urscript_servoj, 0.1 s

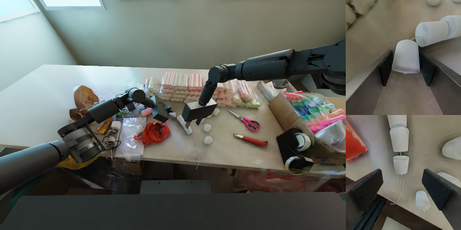R joints 6 95 125 49 -30 55 5, 491 -102 82, -7 17 -98, 39 -90 -19, 62. L joints -137 -98 145 -52 -57 56 38, 605 15 21, 14 -63 -77, -97 -23 1, 38. Torso joints 496. Base. Head 0 52. Camera 150 1 613, 61 1 -79, -1 -100 -2
servoj([0.1091, 1.6510, 2.1819, 0.8588, -0.5162, 0.9568, 0.0865]) # right
rq_move(70) # right
servoj([-2.3951, -1.7111, 2.5288, -0.9109, -0.9881, 0.9718, 0.6607]) # left
rq_move(141) # left
set_torso([0.496])
set_base([0.000, 0.000, 0.0000])
set_head([-0.0004, 0.9065])

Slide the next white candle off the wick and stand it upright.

servoj([0.0853, 1.6775, 2.1819, 0.7871, -0.5079, 1.0186, 0.0867]) # right
servoj([-2.3962, -1.7065, 2.5278, -0.9113, -0.9874, 0.9734, 0.6575]) # left
rq_move(151) # left
set_base([0.000, 0.000, -0.0001])
